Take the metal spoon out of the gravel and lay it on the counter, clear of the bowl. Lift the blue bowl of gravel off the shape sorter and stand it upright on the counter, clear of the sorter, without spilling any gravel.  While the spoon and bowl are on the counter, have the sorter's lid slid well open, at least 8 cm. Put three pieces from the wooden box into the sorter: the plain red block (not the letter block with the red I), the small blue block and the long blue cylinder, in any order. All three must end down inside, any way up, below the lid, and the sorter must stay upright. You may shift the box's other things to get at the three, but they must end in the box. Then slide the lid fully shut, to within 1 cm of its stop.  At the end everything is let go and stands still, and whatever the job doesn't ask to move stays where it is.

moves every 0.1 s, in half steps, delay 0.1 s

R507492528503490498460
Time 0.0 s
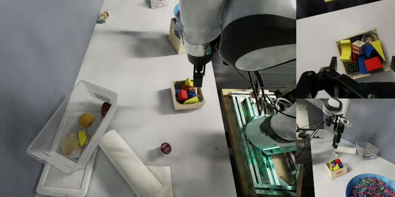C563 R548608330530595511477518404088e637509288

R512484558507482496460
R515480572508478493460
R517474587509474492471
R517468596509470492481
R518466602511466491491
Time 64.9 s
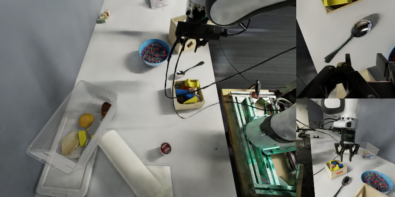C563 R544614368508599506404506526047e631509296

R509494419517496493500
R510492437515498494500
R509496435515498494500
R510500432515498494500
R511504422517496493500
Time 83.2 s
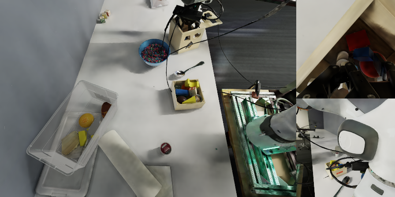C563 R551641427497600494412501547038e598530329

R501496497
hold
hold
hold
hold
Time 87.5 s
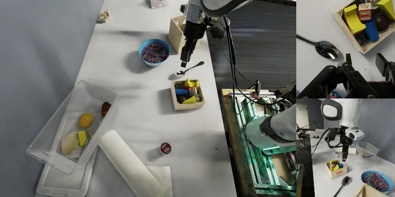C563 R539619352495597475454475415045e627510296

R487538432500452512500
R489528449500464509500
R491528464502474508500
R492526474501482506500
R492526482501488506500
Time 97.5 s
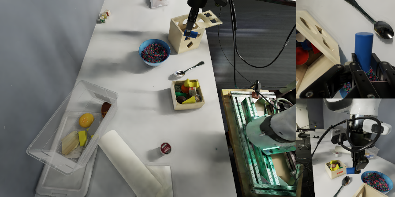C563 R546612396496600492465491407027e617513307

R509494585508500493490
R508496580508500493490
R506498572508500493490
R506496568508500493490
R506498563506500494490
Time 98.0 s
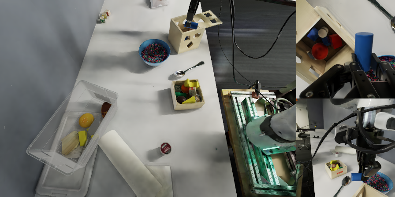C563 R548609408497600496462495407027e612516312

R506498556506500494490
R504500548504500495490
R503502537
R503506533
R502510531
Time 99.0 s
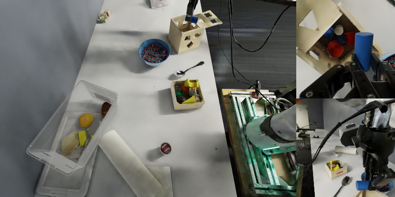C563 R550609418500600499460499408027e608519316

R497508515
R496506514
R498506513
R497506511
R498506508
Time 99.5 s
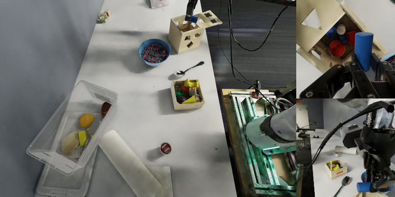C563 R550610420500600499461499408027e607519317

R496504505
R496500500
R495498498
R496498497
hold
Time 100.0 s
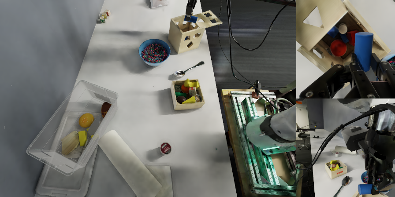C563 R550611421501600499462500408027e607520318

hold
hold
R500508500493500508490
R497518504484502516490
R495534507472500523490
R495546512465500527490
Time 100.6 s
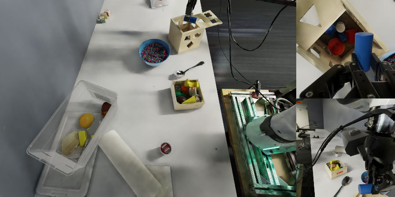C563 R549611420496600495461494408027e607521320

R493568516472500520490
R490586515480500514490
R486586508490498506490
R485580502495498503490
R484566504
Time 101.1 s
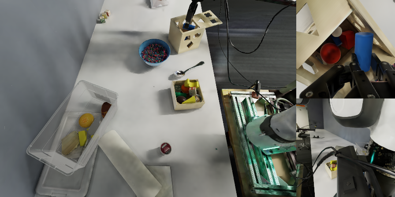C563 R550624421486597480463476410027e604526328

R488554507
R494542506
R496536505
R499532503
R498530501
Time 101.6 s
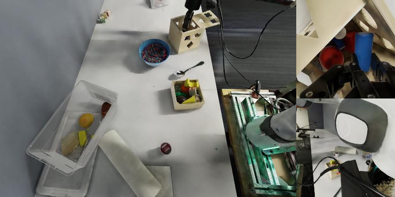C563 R549633422486597479463476410027e601529331

R499528498
R499528498
R499526498
R499526498
R499520498
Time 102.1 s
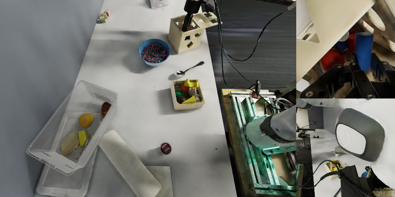C563 R549637422486597479463476410027e600531332

R499514498
R499510498
R497508499
R499506498
R501502497
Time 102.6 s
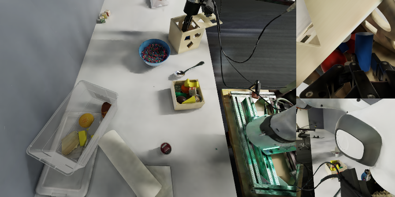C563 R548639422485597480463476410027e600531332

hold
R501498497
R500496496
R500496496
R500494496
R500494496
R499496498
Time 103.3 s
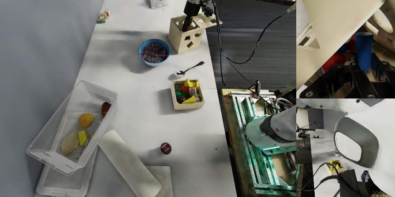C563 R549640422485597480463476410027e600531332

hold
hold
hold
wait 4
R501500502500500500514
R501500502500500500509
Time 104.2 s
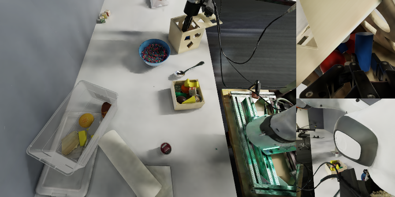C563 R548639422485597480463476410027e600530332

R501500502500500500509
R501498502
R501466502
R501434502
R503396501
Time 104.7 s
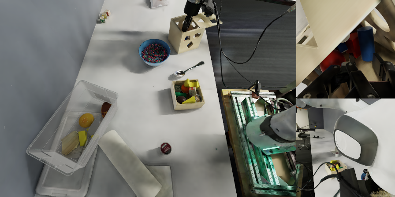C563 R548638422484597481463476410036e601530331

R505372497
R515384498503496496500
R522408499508494493500
R530446497513488490500
R534472495517484490500
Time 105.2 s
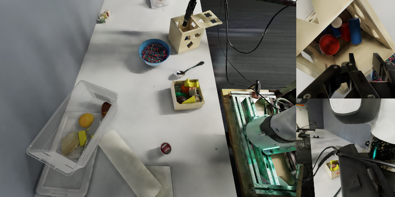C563 R548619423481597484467478408036e606525326

R541492491525474491500
R546500492533468493500
R551500489537464493500
R554498486540462494500
R555494483540460494500
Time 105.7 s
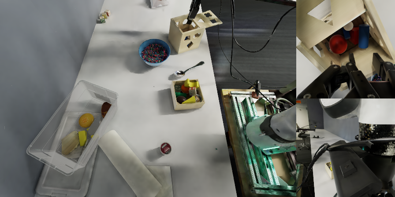C563 R553617424486599498482496402036e610519320

R554492481541460495500
R554492481539460496500
R552492482539460496500
R552492482539460496500
R551492485541460495500
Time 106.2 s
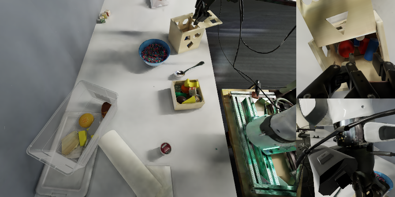C563 R561616423486597520505521402036e619513310

R552490487541460495500
R554490490541458495500
R563490497540458498500
R570490502539458496500
R581492517533466497500
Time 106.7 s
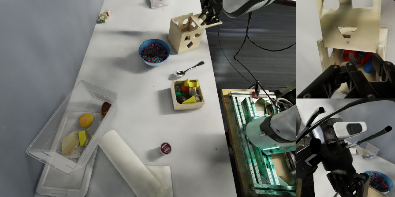C563 R570616423480590540528544415036e628511303

R585494528527474499500
R582494536521480500500
R578496545513486499500
R573496553508490498500
R566496557506494499500
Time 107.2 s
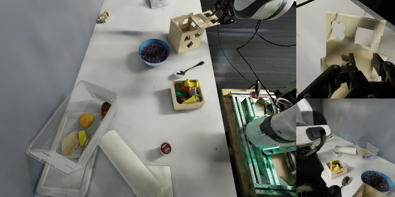C563 R587617428474583549539555426036e633510302

R549492555503496498500
R539492554
R528494551
R525496548
R521496546
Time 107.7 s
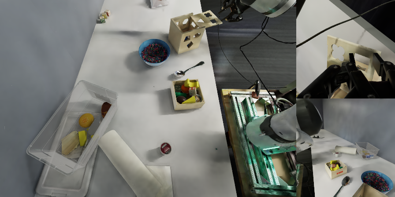C563 R598617434473582550540557428036e633510304

R515494542
R510494538
R509492536
R508494535
R510492534
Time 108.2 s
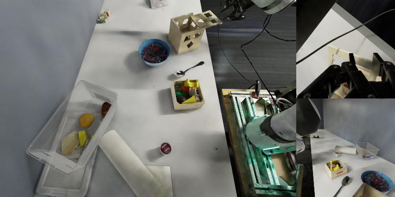C563 R602618437474583550540556428036e630511306

R509492532
R505492529
R504492528
R504494528
R504494528
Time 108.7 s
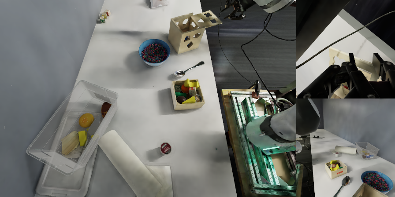C563 R602618438473582550540557428036e630511307

R504494528
R506494527
R506494527
R506494527
R506494527
R506494527
R506494527
R506494527
R506494527
R504498528504496486500
R503502526509496475500
R502506524517496461500
R501506522515500462500
R491512512515500466500
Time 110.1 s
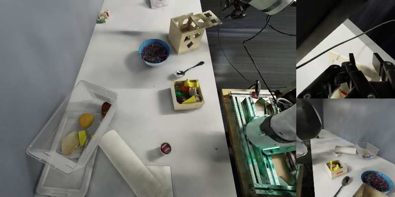C563 R604618440482583553548554431036e629511308

R491510512514502472500
R494508510513502479500
R496508514514504476500
R497512523514504476500
R494516533514504476500
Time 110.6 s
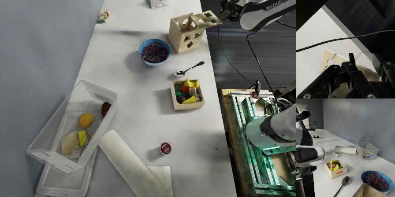C563 R602621439495581558559550436036e627512309

R488510539513504481500
R481504540510504485500
R477496533508504491500
R476490527508504493500
R480488521505504497500
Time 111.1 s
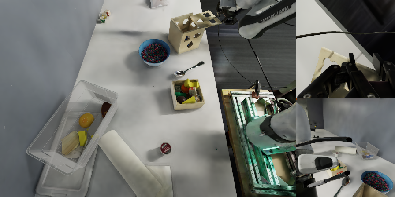C563 R599625440500580561562548437036e619514311

R481488515505504497500
R483486514505504497500
R483486514505504497500
R482486513
R485486513
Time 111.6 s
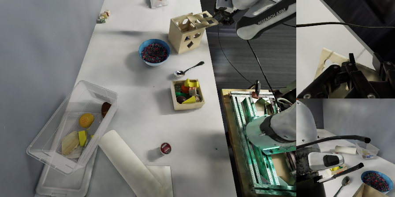C563 R595625439500579561561548437036e617514311

R491486517
R498486517
R502486520503504496500
R504486519503504496500
R504486519503504496500
R504488519
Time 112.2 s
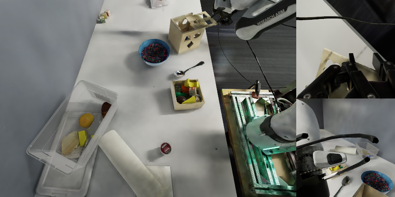C563 R593624439499579561561549438036e616514310

R503492514
R503496510
R503500505
hold
hold
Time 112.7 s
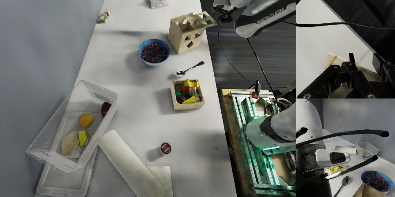C563 R593623441502578562561549437036e615514310

hold
R496502497
hold
hold
hold
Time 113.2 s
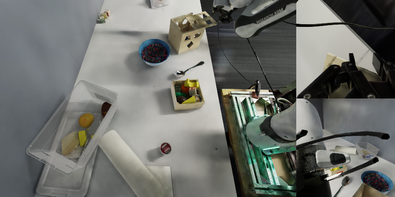C563 R593623441502578562561548437036e615514311

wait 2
R480500493496502505500
R460500486493504508500
R443500480489508513500
R433498476485510518500
R430498470480512521500
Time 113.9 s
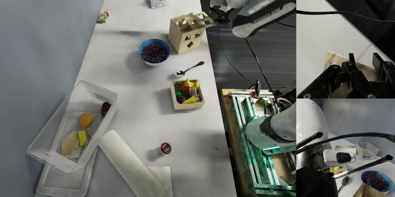C563 R588624440501580560558548434036e615514311

R432498469478512522500
R442496471480508518500
R452496472483506514500
R463496475487502510500
R469496478490498506500
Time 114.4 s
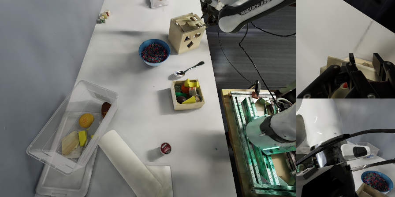C563 R577624436497586552546547425036e615514310

R472496479493496504500
R473496481495496503500
R481498483495496503500
R488498486495498503500
R492498486
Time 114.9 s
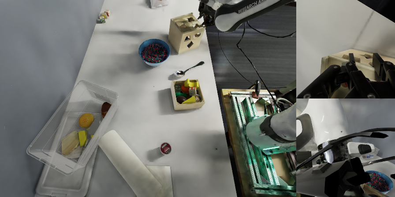C563 R572624434495586550546546424036e615514310

R496498489
R502494492
R508492493
R514490497
R518490499
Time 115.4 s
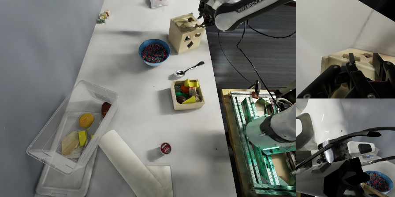C563 R572624434495587549544546423036e615514310

R522490502
R522490502
R521492500
R514494497
R509498495
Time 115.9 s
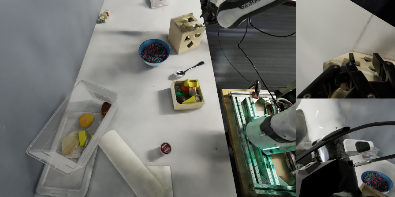C563 R575622435495587549544546423036e617514310

R506500494
R503500494
R503500494
R503500494
R503500494
R502500495
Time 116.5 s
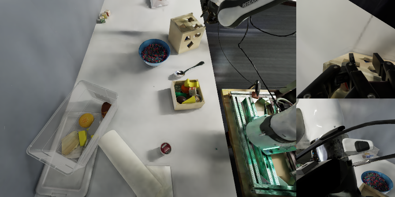C563 R576622435495587549545546423036e618514310

R503500496
R503502496
R503502496
R503504496
hold
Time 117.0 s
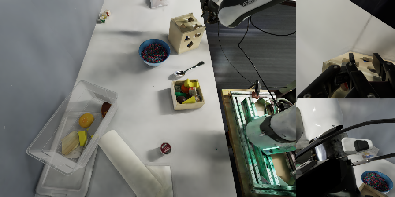C563 R576622435494588548546545423036e618513309

hold
hold
hold
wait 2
R504490482502500499540
R513480463502500499540
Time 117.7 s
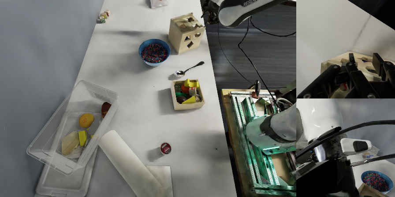C563 R577622434494588548546545423037e620513309

R520466443500500500540
R525458426499502503536
R528442415498504505527
R530432407498504505517
R530424407498504505507
